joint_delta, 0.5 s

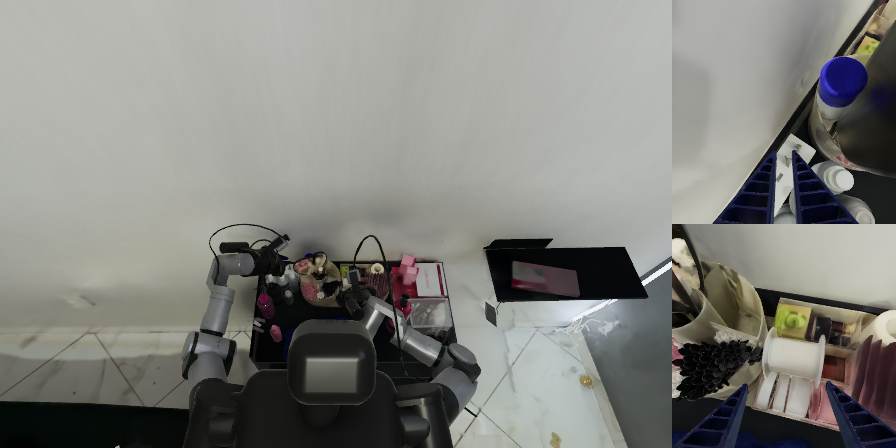R joints -37 -38 47 -110 -12 66 -38, 474 -96 114, 70 18 -69, 25 -97 0, 71. L joints -47 28 -6 -64 59 65 139, 575 136 143, 47 -55 -69, -79 -60 -6, 16. Camera -113 -26 1412, 56 -1 -83, 0 -100 1

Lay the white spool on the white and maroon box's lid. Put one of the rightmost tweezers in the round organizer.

R485512502580484436472499 L500484497548505469539499
